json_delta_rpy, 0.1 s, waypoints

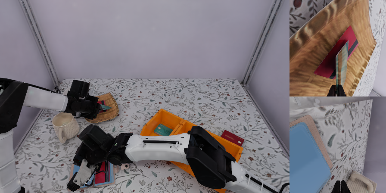R 185 268 50, 11 79 -61, 8 60 79, 0. L 472 246 46, 64 -27 -72, 68 -24 69, 2. Camera -165 -3 668, 76 3 -65, 3 -100 -2

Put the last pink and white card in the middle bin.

{"right": {"position": {"x": -1.2, "y": -8.5, "z": -2.2}, "rotation": {"roll": -2.2, "pitch": 0.7, "yaw": -0.9}}, "left": {"position": {"x": 0.5, "y": 4.6, "z": -9.9}, "rotation": {"roll": 1.5, "pitch": -0.7, "yaw": 1.4}, "grip": 0.00}}
